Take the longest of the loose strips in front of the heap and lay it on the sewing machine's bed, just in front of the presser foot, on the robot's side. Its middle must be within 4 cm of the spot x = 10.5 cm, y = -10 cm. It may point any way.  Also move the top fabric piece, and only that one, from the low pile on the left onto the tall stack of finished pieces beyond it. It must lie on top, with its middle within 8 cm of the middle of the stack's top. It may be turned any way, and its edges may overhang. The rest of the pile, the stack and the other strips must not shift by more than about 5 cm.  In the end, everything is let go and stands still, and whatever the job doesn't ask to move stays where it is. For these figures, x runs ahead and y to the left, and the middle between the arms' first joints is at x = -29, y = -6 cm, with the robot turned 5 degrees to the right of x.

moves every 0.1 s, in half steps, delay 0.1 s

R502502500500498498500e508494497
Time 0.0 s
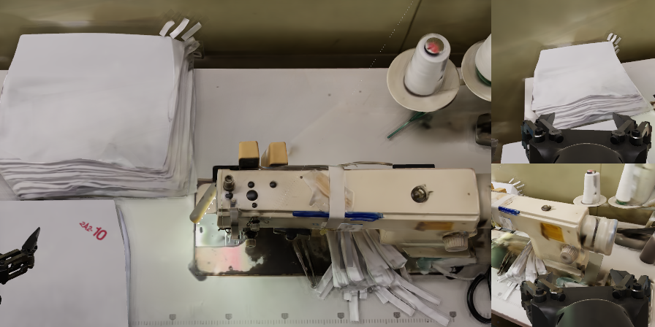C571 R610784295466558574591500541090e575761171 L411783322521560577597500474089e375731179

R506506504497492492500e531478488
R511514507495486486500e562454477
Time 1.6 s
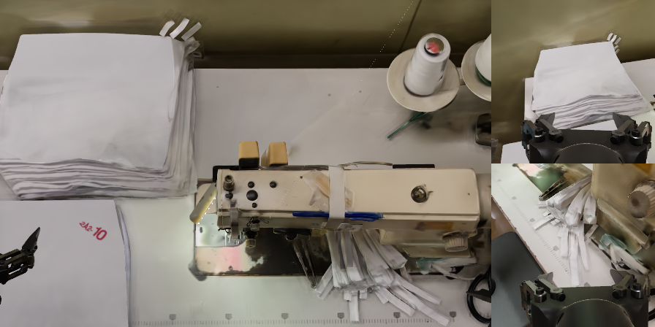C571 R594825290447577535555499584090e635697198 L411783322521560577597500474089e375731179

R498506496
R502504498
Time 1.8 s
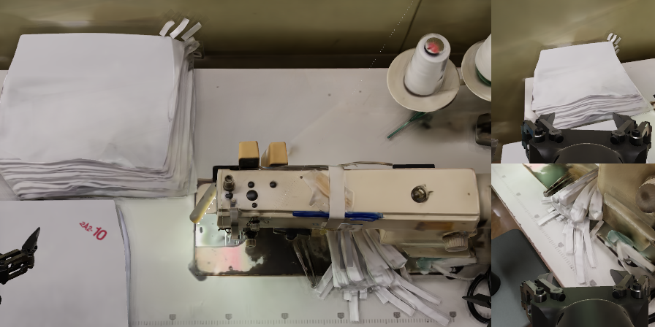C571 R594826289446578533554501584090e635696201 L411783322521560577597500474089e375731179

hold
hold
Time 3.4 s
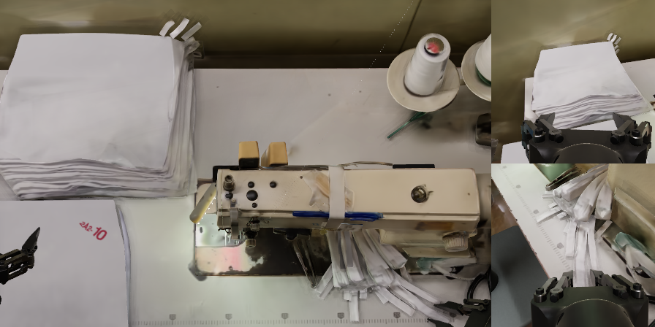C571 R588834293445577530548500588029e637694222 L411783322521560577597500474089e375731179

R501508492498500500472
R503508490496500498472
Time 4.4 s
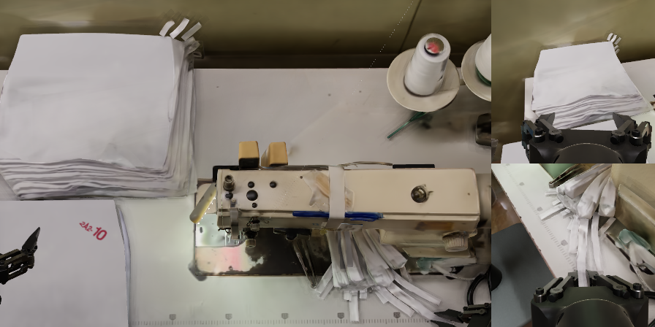C571 R589834290445579528547501588015e637694217 L411783322521560577597500474089e375731179

R513468509
R505484512
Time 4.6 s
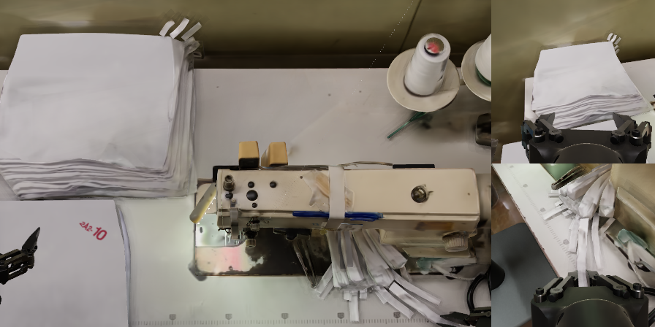C571 R591830289445579528547501588015e637695211 L411783322521560577597500474089e375731179

R498492506
R496494506
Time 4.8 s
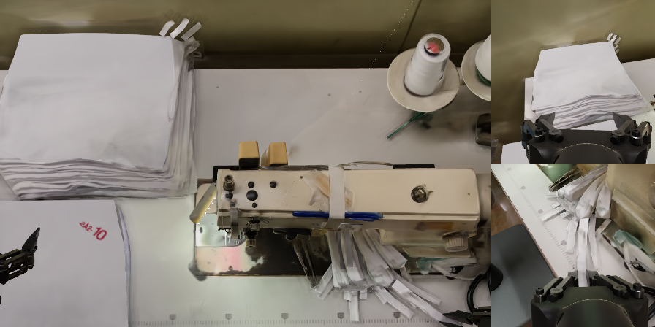C571 R591830290445578529548501588015e636695209 L411783322521560577597500474089e375731179

R497494508
R498496506
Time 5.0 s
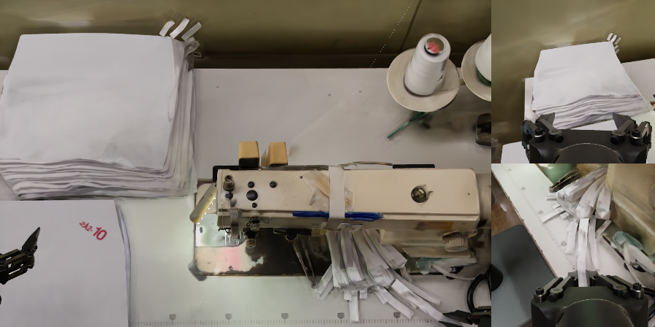C571 R591829290445578529548501588015e636695208 L411783322521560577597500474089e375731179

R498496504
hold
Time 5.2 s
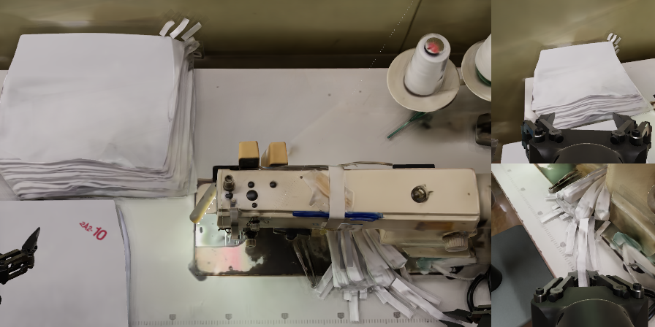C571 R591829291445578530548500588015e636695208 L411783322521560577597500474089e375731179

hold
hold
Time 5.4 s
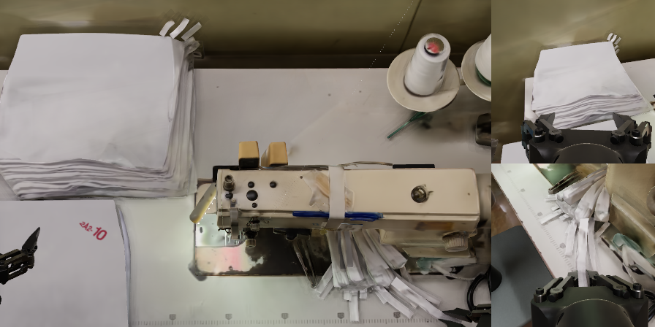C571 R591829291445578530548500588015e636696208 L411783322521560577597500474089e375731179

hold
R472492496
R443484494504500498490
R425476496506500500490
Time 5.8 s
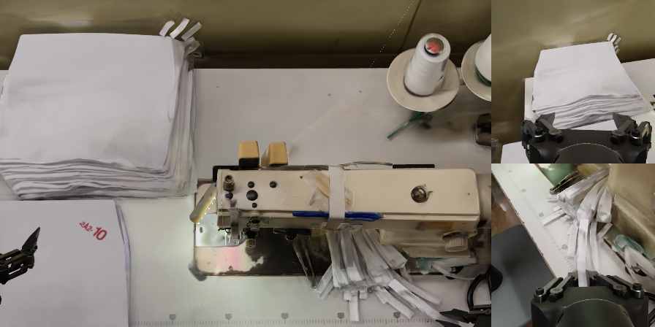C571 R588828290446579530548499588015e636696207 L411783322521560577597500474089e375731179

R451484494
R452486496504502500490
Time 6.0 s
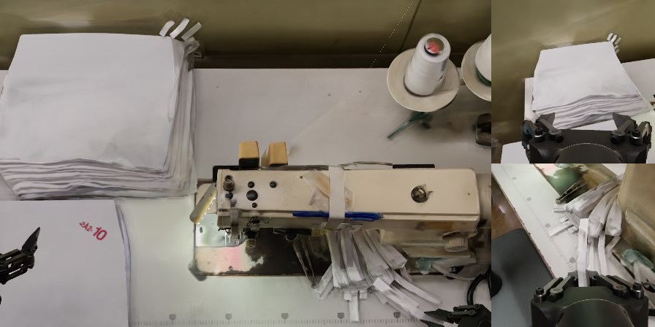C571 R581826290446578531548498588015e636696205 L411783322521560577597500474089e375731179

R442488498506502496490
R419484492
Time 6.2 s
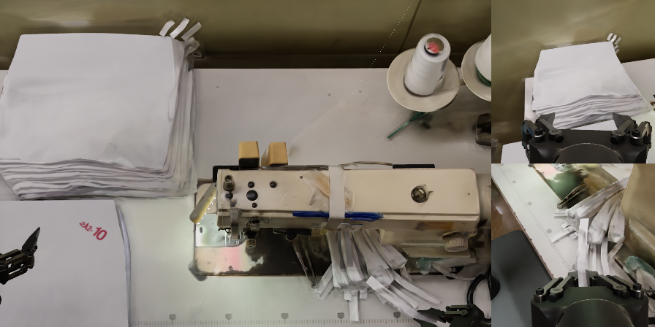C571 R577825291448578534549495587015e636696204 L411783322521560577597500474089e375731179

R449492492502500500490
R450496496504500500490
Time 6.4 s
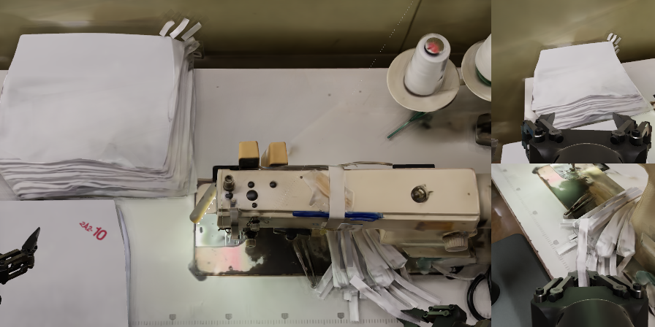C571 R570823291448578535549494587015e636696204 L411783322521560577597500474089e375731179

R438500501504500498490
R418498498504498498490
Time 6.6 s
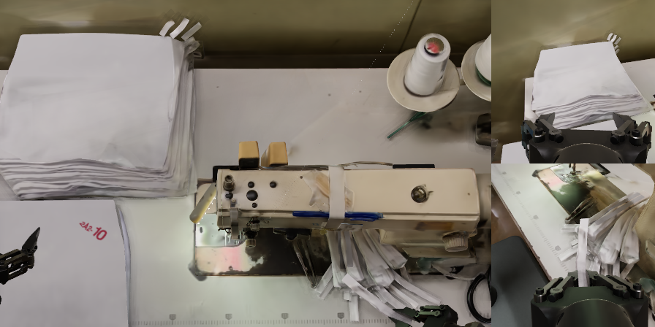C571 R566823291449578537550492586015e636696207 L411783322521560577597500474089e375731179

R446498496
R445500494502498500490
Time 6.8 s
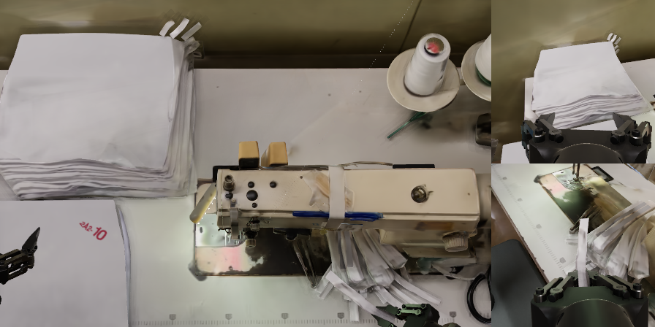C571 R559822292450578538550490586015e637695213 L411783322521560577597500474089e375731179

R438502505504502498490
R417500496504498498490
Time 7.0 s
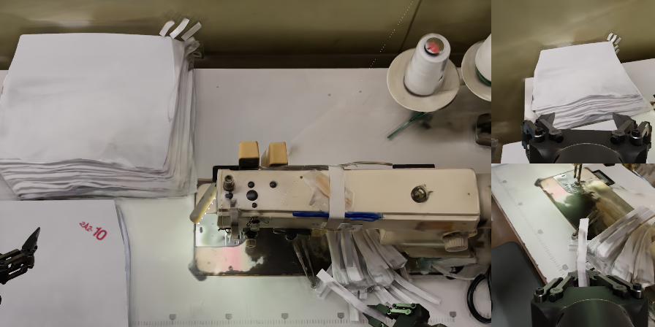C571 R555822293452577541551487585015e637694220 L411783322521560577597500474089e375731179

R441502489
R441508489500494498490
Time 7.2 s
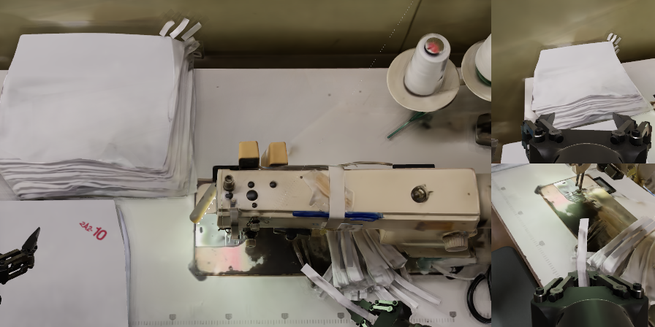C571 R548821294452577543551485584015e636693232 L411783322521560577597500474089e375731179

R438510507502500496490
R416506506504496498490
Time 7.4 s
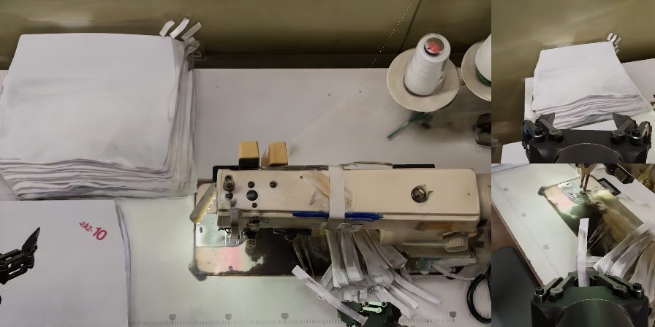C571 R544822295454577544552483584015e634693241 L411783322521560577597500474089e375731179

R442506496
R446510500
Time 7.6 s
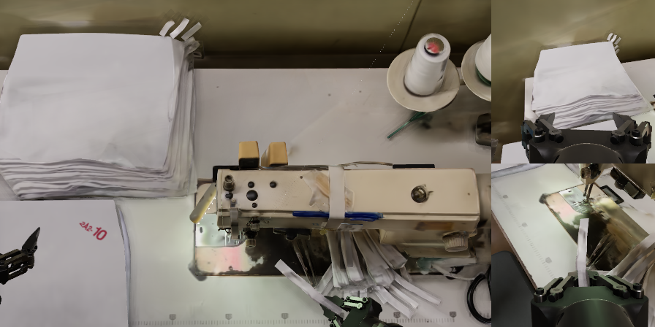C571 R537822296454577545551481584015e630695252 L411783322521560577597500474089e375731179

R443512518502500498490
R428512528506498496490
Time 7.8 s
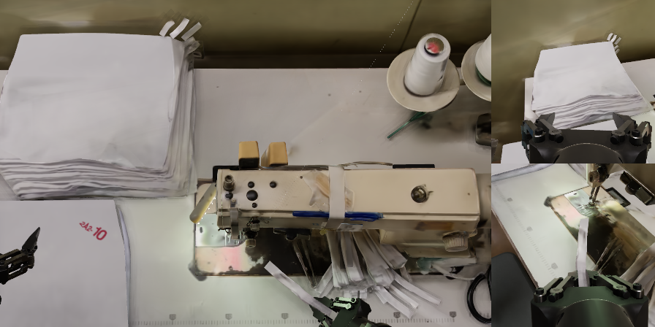C571 R533823297455577545551481584015e627697258 L411783322521560577597500474089e375731179

R450512508
R451512512502498500490
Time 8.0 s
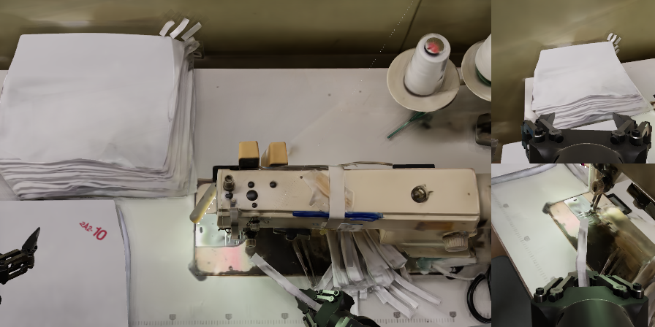C571 R527824300455576547551479584015e622700266 L411783322521560577597500474089e375731179

R448516526
R434516531504500498490
